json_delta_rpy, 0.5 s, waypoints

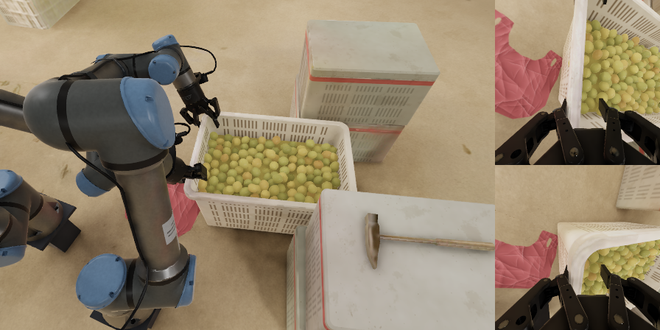R 561 -70 283, -3 -47 -88, 51 -76 39, 57. L 363 -175 288, 46 -14 -88, 51 -76 39, 57. Camera 42 -585 1073, 48 32 -82, 56 -83 0

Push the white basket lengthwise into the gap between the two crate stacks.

{"right": {"position": {"x": 2.9, "y": -9.0, "z": 2.2}, "rotation": {"roll": -0.3, "pitch": -0.4, "yaw": 0.0}, "grip": 0.64}, "left": {"position": {"x": 2.9, "y": -7.2, "z": 4.9}, "rotation": {"roll": -0.6, "pitch": -0.6, "yaw": -0.1}, "grip": 0.64}}
